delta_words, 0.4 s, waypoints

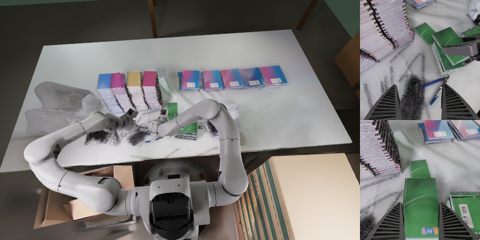R -99 1192 638, 8 83 55, 99 0 -14, 76. L -271 1158 592, 26 88 39, 83 -1 -55, 94. Camera 1310, -1 88 48, 100 1 0

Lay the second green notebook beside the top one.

R right 30 up 31 away 42 ccw 5 close 7 L tipaway 0 open 2
